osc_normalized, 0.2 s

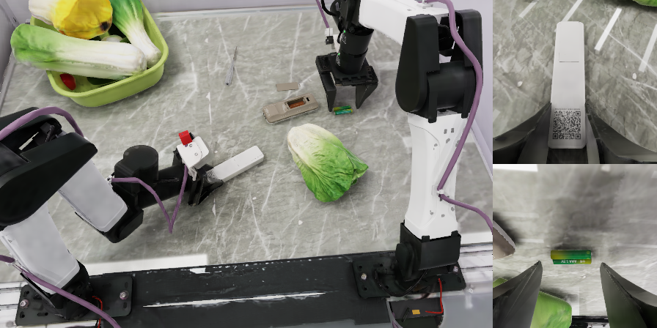R 403 -264 26, -2 0 -100, 8 -100 0, 65. L 233 47 23, 45 -84 -31, -88 -47 0, 35. Camera -130 9 715, 48 -4 -87, -8 -100 0

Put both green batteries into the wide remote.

[-0.002, 0.000, -0.001, 0.000, 0.001, 0.000, -0.54, -0.009, -0.002, -0.007, 0.009, 0.007, -0.011, -0.73]
